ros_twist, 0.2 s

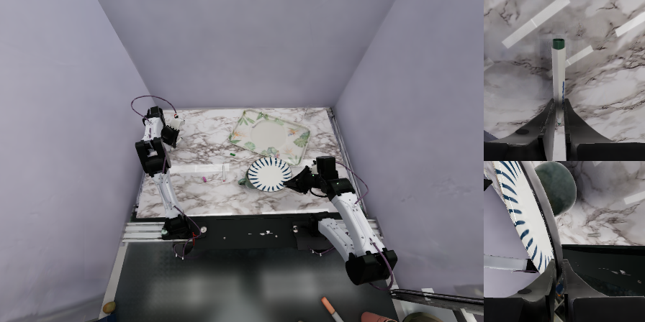R 171 -170 163, 44 55 -71, -48 -52 -71, 7. L 470 418 36, 24 -22 -95, -50 -86 8, 11. Camera -160 42 959, 49 -1 -87, -2 -100 0

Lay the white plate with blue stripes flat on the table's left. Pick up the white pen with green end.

right_twist: {linear: {x: 0.035, y: 0.105, z: -0.006}, angular: {x: 0.00, y: 0.01, z: 0.05}}
right_gripper: {position: 0.000}
left_twist: {linear: {x: -0.065, y: -0.022, z: 0.014}, angular: {x: -0.26, y: 0.03, z: 0.15}}
left_gripper: {position: 0.000}
